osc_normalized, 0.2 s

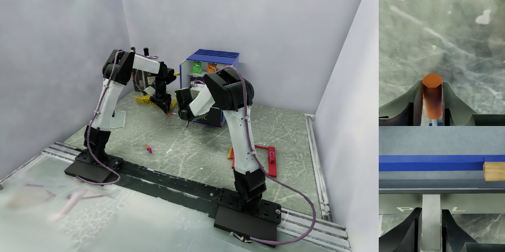R 396 -1 97, 96 -5 -28, -4 -100 1, 12. L 437 209 35, 9 16 -98, 100 -4 9, 14. Camera -447 -266 627, 77 29 -58, 35 -94 0

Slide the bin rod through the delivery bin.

[0.000, 0.000, 0.000, 0.000, 0.000, 0.000, 0.78, -0.002, -0.037, 0.000, 0.007, 0.002, -0.001, 1.00]
